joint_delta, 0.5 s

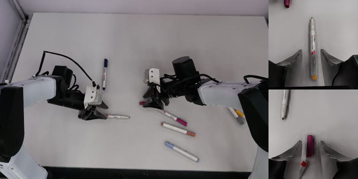R joints 28 116 60 9 -52 -39, 324 6 33, -1 89 -45, 100 1 -1, 32. L joints -4 104 50 -37 63 90, 271 155 40, -5 -90 -44, -100 6 0, 30. Camera -21 40 780, 46 1 -89, 3 -100 0

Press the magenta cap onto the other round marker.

R505520469574515533492 L503529472559496489494
